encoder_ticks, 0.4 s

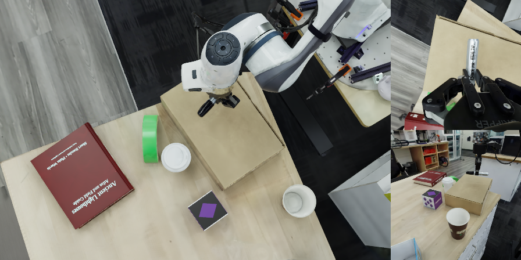R joints -12 4 17 -124 -1 129 -13, 545 44 150, 0 0 -100, -31 95 0, 20. Camera 770 309 1350, -11 -18 -98, -85 52 0
1911,2093,2236,634,2038,3515,1897,20

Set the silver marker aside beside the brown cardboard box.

1929,2112,2257,658,2029,3510,1928,0
